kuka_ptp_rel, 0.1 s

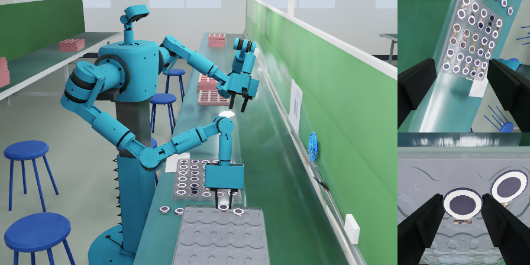R joints 148 -90 51 63 23 -114 107, 561 -363 114, 5 -19 -98, 96 26 -1, 42. L joints -146 -81 133 -102 -73 113 -25, 460 189 324, -13 -37 -92, -74 -58 34, 58. Camera 938 -1680 900, -32 88 -34, 94 34 0

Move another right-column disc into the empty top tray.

R: PTP_REL {A1 -0.05, A2 -0.05, A3 -0.04, A4 -0.08, A5 -0.03, A6 0.12, A7 0.02}
R: GRIP(38.9)
L: GRIP(57.7)
